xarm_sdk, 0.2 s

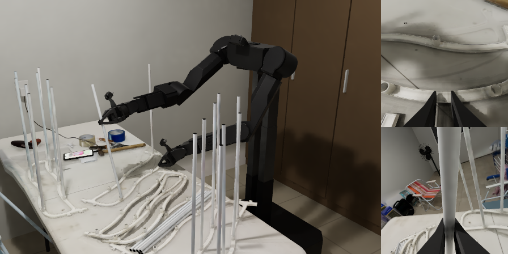R 780 -85 347, 95 27 -16, 20 -92 -34, 10. L 440 -175 21, 49 -62 -61, -79 -62 0, 20. Camera 1376 1486 921, -53 -78 -34, -83 56 0
right.set_servo_cartesian([780.4, -84.6, 347.0, -115.3, -67.7, -50.7])
right.set_gripper_position(89)
left.set_servo_cartesian([440.3, -174.7, 20.7, -179.6, -52.6, -52.3])
left.set_gripper_position(168)

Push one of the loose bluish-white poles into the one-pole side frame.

right.set_servo_cartesian([780.1, -89.7, 338.3, -116.0, -67.6, -50.2])
right.set_gripper_position(0)
left.set_servo_cartesian([433.0, -175.0, 11.6, -180.2, -50.8, -52.1])
left.set_gripper_position(171)
